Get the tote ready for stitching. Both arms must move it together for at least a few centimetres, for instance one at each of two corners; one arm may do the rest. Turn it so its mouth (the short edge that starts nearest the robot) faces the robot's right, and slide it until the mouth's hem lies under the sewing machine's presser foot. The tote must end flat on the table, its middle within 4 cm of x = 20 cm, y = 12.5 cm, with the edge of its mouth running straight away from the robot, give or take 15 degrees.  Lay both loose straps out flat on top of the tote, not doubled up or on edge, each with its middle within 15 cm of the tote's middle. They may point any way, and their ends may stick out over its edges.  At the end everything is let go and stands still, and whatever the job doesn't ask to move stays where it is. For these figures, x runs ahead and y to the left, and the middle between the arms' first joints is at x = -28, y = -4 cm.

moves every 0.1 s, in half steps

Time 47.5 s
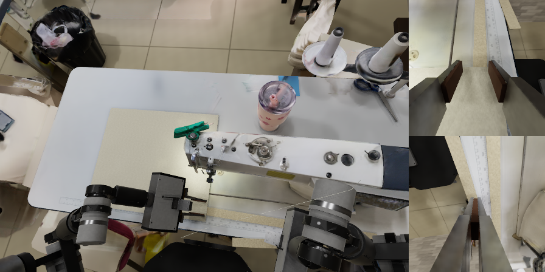C570 R524674240500600499531501595000e573666234 L472686261568573490485501401032e363685239

L523508489496502492500
L510502495
hold
hold
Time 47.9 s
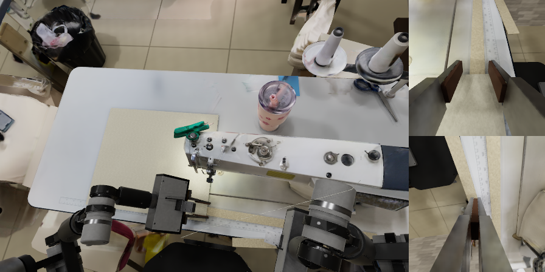C570 R524674240500600499531501595000e573666234 L474687260570570489484500401032e363685237

hold
L506504498
L512506497
L518510493
L524514491500500498500
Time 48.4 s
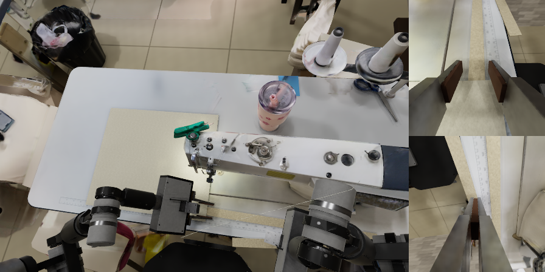C570 R524674240500600499531501595000e573666234 L477688259571570489485500401032e364686236

L514512495
L504510498
L502506500
L500504498
